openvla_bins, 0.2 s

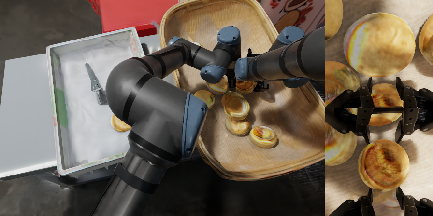R 417 -103 1021, -1 42 91, 10 -90 42, 48. L 315 -108 1030, 30 44 85, 10 -90 43, 49. Camera 894, -1 -45 -89

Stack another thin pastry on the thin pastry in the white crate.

127 125 122 128 128 128 139 128 125 121 128 128 128 141
